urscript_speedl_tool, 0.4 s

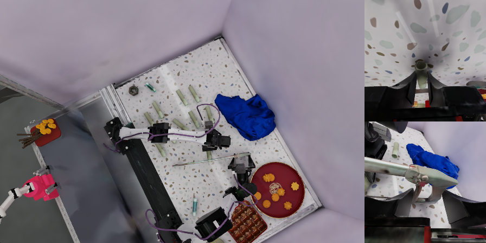R 317 1333 34, -5 9 99, 92 -39 8, 72. L 150 1415 74, 1 100 2, 99 -2 14, 25. Camera 1434, 0 99 16, 100 0 0

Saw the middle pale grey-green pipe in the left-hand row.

speedl(in_tool([-0.049, 0.129, 0.013, -0.03, 0.01, -0.05]), a=5) # right
rq_move(168) # right
speedl(in_tool([0.000, 0.000, 0.000, 0.00, 0.00, 0.00]), a=5) # left
rq_move(255) # left
